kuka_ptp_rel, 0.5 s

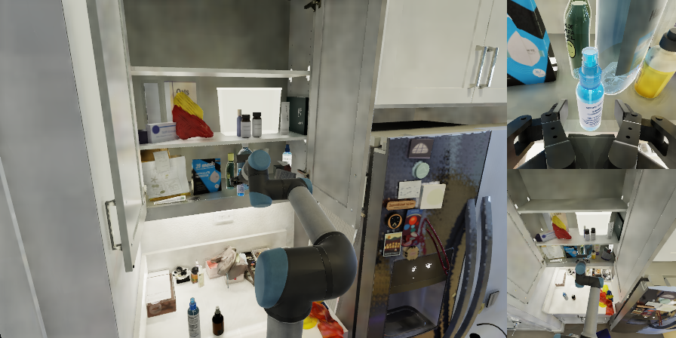R joints -190 -94 86 -136 -82 -6, 634 61 596, 81 0 -58, 0 -100 0, 55. Camera -471 379 992, 91 -31 -27, -32 -95 0

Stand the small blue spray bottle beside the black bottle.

PTP_REL {A1 0.19, A2 1.18, A3 -0.78, A4 -0.79, A5 -0.14, A6 0.10}
GRIP(47.0)
